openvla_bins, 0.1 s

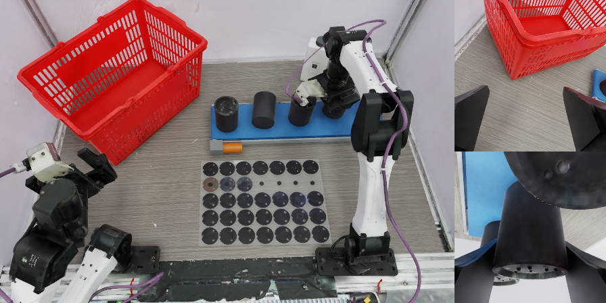R 341 -166 1045, 10 43 90, -38 -81 44, 72. L -322 32 776, -28 -70 66, 89 -45 -10, 87. Camera 945, -2 -50 -87

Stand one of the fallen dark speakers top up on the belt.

128 128 128 129 128 128 168 128 128 128 128 128 128 255
